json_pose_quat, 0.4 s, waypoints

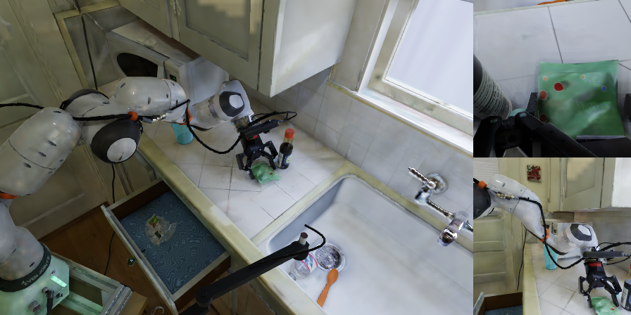R 579 -472 13, -42 -58 -70, -81 59 -1, 88. Camera -113 -658 827, 64 27 -72, 40 -92 1
{"arm": {"position": [0.579, -0.472, 0.013], "rotation": [0.347, 0.417, -0.821, 0.179], "gripper": 0.088}}

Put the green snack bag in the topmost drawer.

{"arm": {"position": [0.578, -0.471, 0.014], "rotation": [0.348, 0.417, -0.820, 0.180]}}
